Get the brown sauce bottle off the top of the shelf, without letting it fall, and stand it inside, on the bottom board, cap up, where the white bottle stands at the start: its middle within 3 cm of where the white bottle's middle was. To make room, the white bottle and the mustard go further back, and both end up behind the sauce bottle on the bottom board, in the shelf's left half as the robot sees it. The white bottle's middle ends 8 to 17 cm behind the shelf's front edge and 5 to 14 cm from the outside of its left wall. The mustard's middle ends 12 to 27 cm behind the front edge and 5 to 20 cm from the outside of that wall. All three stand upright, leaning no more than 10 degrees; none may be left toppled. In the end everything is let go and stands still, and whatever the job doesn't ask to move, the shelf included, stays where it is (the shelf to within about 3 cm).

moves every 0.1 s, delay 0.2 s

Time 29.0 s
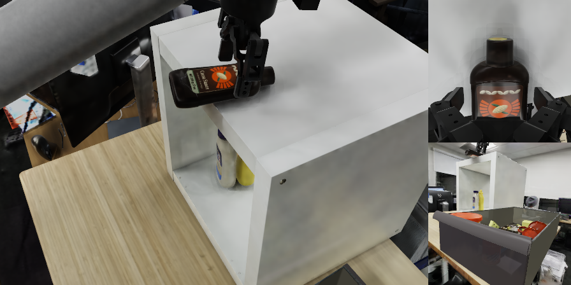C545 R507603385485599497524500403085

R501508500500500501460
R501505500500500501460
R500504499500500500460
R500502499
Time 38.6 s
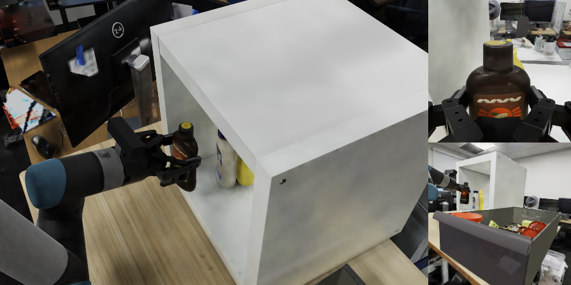C545 R487662404577530556559501419069

R505519512503497497490
R504517511503497497490
R503513509503498498490
R502512508503498498490
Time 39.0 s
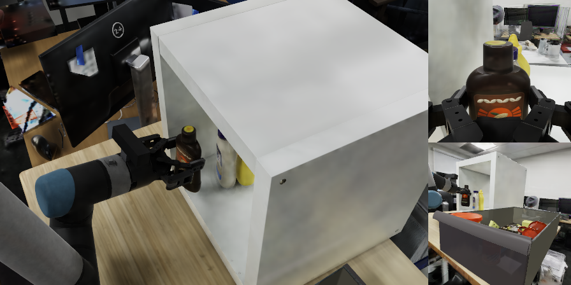C545 R489667407577526559561501421069

R502512508502498498490
R502512508502498498490
R502511508502498498490
R501511508502498498490
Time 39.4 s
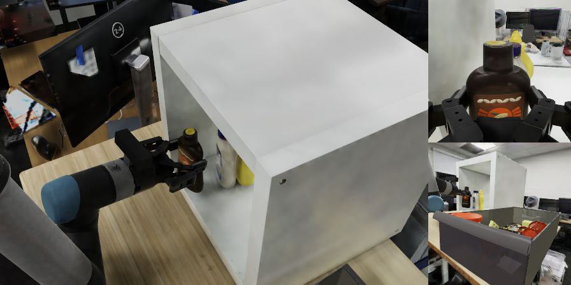C545 R490669408576523560562501421069

R501510507502498498490
R501510507502498498490
R500508506
R501508505
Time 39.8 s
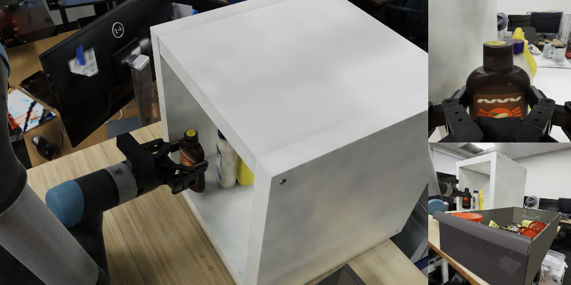C545 R490671410576520562563501422069

R501507505
R501507504
R501507504
R501507504
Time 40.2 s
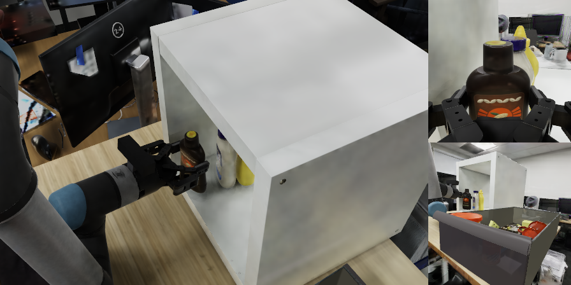C545 R491673410576519562563501423069

R501507504
R500507504
R500507504
R500506503
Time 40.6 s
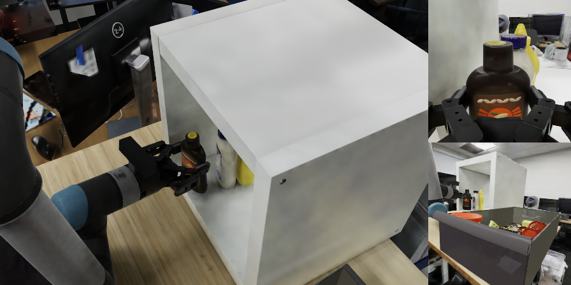C545 R491674411576519563564501423069

R501506503
R501506503
R501506503
R500507503
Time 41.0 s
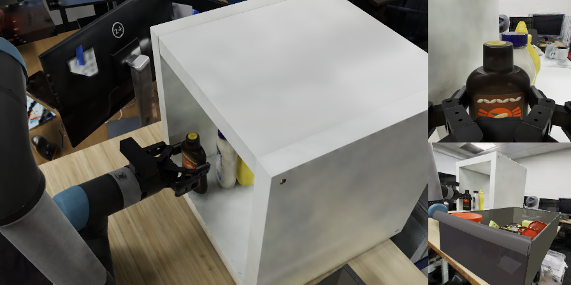C545 R491674411576519563564501423069

R500507502
R500506502
R500505502
R500504502
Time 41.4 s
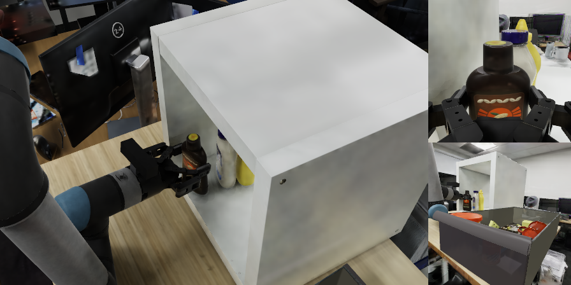C545 R491675411576519563564501423069

R500503502
R500503502
R499502501
hold
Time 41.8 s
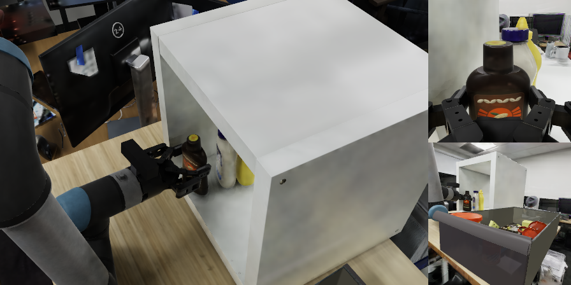C545 R491676411576519563564501423069

hold
hold
hold
R500500500500500500516
R500500500500500500516
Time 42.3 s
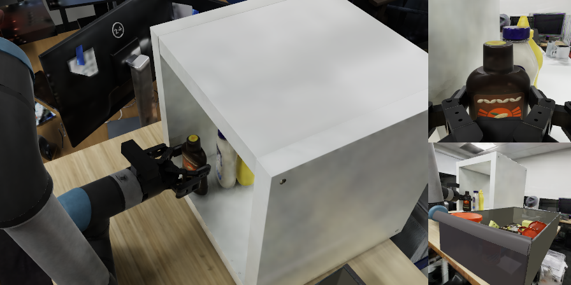C545 R491677412575519563564501423069

R500500500500500500516
R500500500500500500516
R496496497500500500516
R492493493
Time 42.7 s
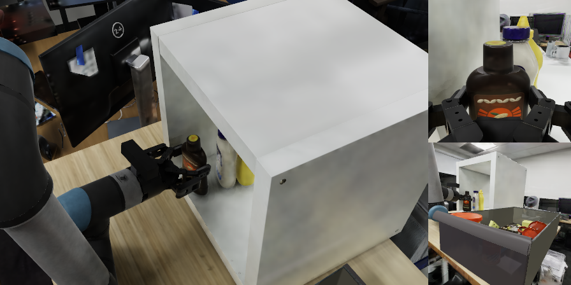C545 R491677412575519563564501423076

R489490490
R487487488
R486485486
R486484485
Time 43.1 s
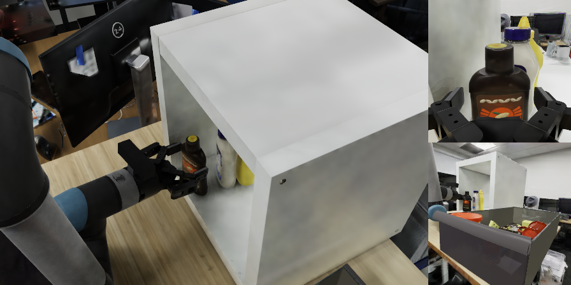C545 R489676411575519563564501423084

R488485486
R488485485
R488485485
R488485484
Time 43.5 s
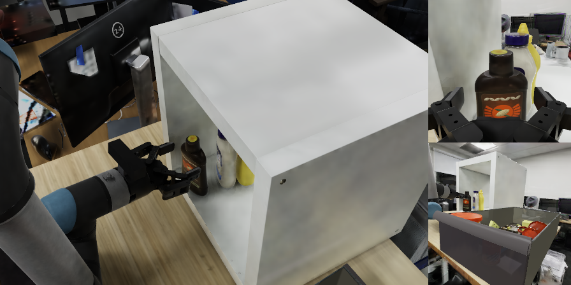C545 R485673408575519563564501423084

R487484484
R487484484
R486484484
R488485485
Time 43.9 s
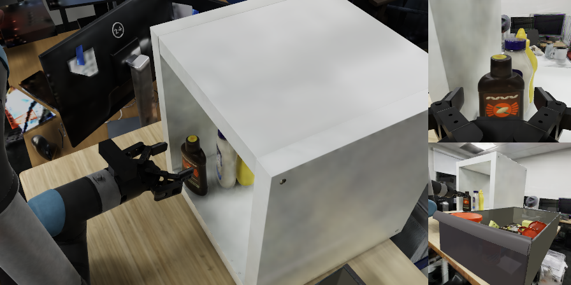C545 R482670406575519563564501423084

R492488488
R495492491
R498494493
R500496495
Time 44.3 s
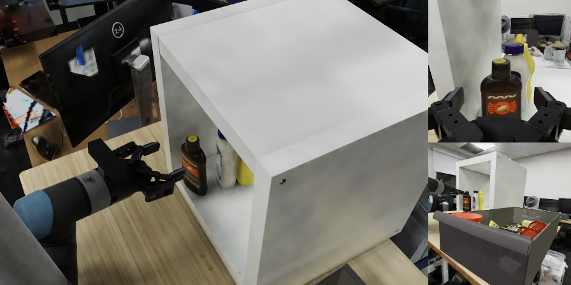C545 R479667403575519563564501423084

R501497496
R502498496
R502498497
R502499498
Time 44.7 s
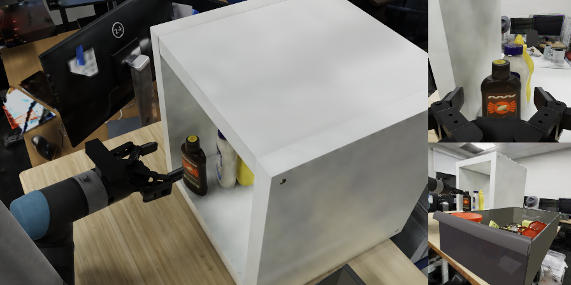C545 R478666402575519563564501423084

R501499499
hold
hold
hold
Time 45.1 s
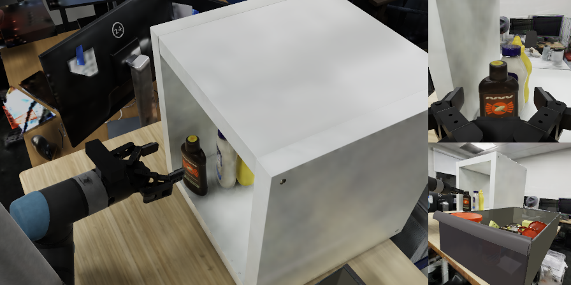C545 R478665401575519563564501423084

hold
hold
hold
hold
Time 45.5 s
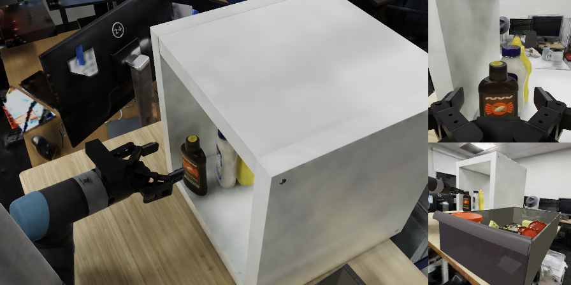C545 R479665401575519563564501423084

hold
hold
hold
hold
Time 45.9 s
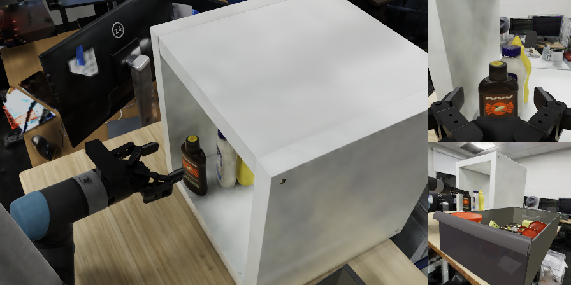C545 R479665401575519563564501423084

hold
hold
hold
hold
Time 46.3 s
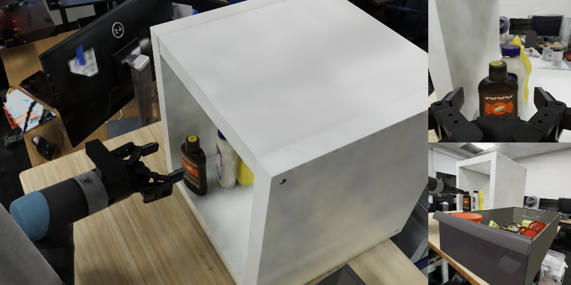C545 R479665401575519563564501423084

done
